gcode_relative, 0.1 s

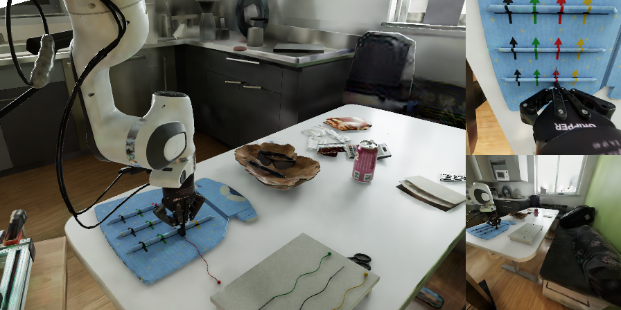R 410 194 23, 0 0 -100, 97 25 0, 1. Camera 277 -510 572, 32 84 -44, 93 -36 0

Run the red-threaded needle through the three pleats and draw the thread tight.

G91 G1 X0.0 Y0.0 Z0.0 A0.0 B0.0 C0.0 S15.2
